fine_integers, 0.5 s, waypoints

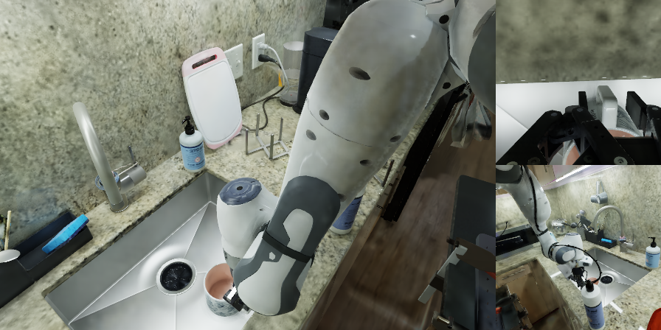R 530 99 97, -8 0 -100, 18 98 -2, 45. Camera 369 401 795, 37 -66 -65, -87 -49 0
53002,9891,9695,-2707,-30535,149,4459

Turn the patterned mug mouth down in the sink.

53394,10335,8283,-2627,-30848,15,4550
